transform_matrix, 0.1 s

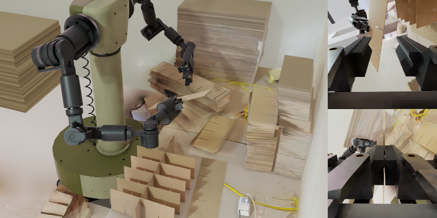R 416 -77 386, 4 96 -27, 42 -26 -87, 1. L 373 171 361, 22 -97 -12, 26 18 -95, 33. Camera 873 -1534 1388, -28 78 -56, 94 34 0
right matrix: 0.906 0.422 0.038 0.416 0.082 -0.264 0.961 -0.077 0.416 -0.867 -0.274 0.386; gripper: 0.001
left matrix: -0.940 0.258 0.222 0.373 -0.180 0.178 -0.968 0.171 -0.289 -0.950 -0.121 0.361; gripper: 0.033

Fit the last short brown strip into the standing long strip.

right matrix: 0.931 0.354 0.090 0.413 0.118 -0.525 0.843 -0.079 0.346 -0.774 -0.530 0.374; gripper: 0.000
left matrix: -0.933 0.039 0.358 0.376 -0.331 0.296 -0.896 0.225 -0.141 -0.954 -0.264 0.353; gripper: 0.035
